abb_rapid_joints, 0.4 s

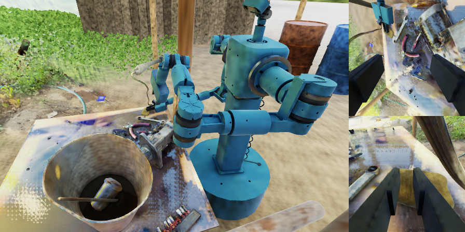R joints 94 -89 73 80 -52 -24 -121, 538 -415 42, 93 -7 -35, -7 -100 -1, 16. L joints -5 87 -7 -90 -86 66 74, 471 -34 346, 15 -52 -84, -22 81 -54, 60. Camera 476 858 835, -9 -82 -56, -99 11 0
T_ROB_R: MoveAbsJ [93.7,-89.1,73.1,80.0,-51.8,-23.8,-120.9], vmax, fine, tool0;
T_ROB_R: g_MoveTo 15.9;
T_ROB_L: MoveAbsJ [-4.9,87.5,-7.1,-90.0,-86.2,65.5,74.5], vmax, fine, tool0;
T_ROB_L: g_MoveTo 59.7;

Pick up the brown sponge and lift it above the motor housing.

T_ROB_R: MoveAbsJ [95.2,-87.7,72.4,77.1,-49.4,-22.8,-121.0], vmax, fine, tool0;
T_ROB_R: g_MoveTo 14.1;
T_ROB_L: g_MoveTo 59.8;
